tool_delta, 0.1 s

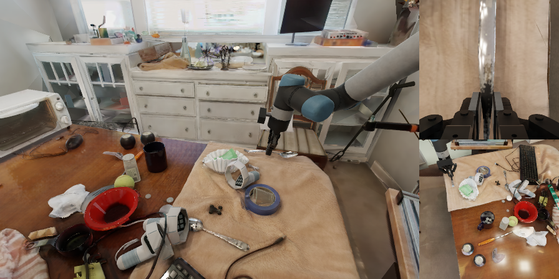R 238 469 688, -12 99 4, 27 0 96, 9. Camera 511, -1 52 86, 100 1 0

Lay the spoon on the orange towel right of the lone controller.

R496499516500500500491
